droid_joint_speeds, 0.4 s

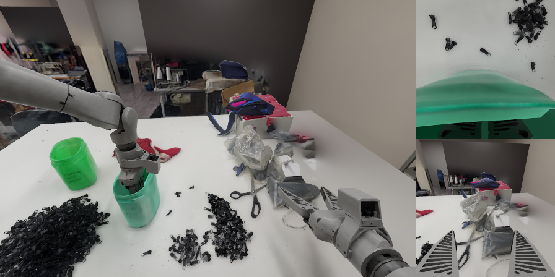R joints -142 5 8 -166 4 -25 8, 229 -255 213, 93 1 -36, 1 -100 -1, 119. L joints -47 49 145 -106 -39 33 -51, 303 287 70, -11 1 -99, -99 4 11, 9. Base. Camera -105 27 628, 83 0 -55, 0 -100 -1

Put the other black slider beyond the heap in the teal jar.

[0.00, 0.00, 0.00, 0.00, 0.00, 0.00, 0.00, 0.01, 0.06, 0.04, -0.07, 0.00, 0.05, 0.02, -0.02, 0.96, 0.000, 0.000, 0.000]
